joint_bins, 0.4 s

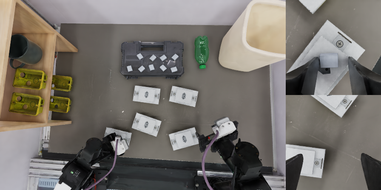R joints 13 53 46 -33 -9 -8, 265 -217 177, 69 34 -65, 44 -90 0, 88. L joints -29 54 27 -24 22 25, 185 150 73, 33 -61 -72, -88 -48 0, 45. Camera 314 -1 861, 11 6 -99, 4 -100 -6

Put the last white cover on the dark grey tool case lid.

128 128 128 128 128 128 255 128 128 125 132 128 129 128
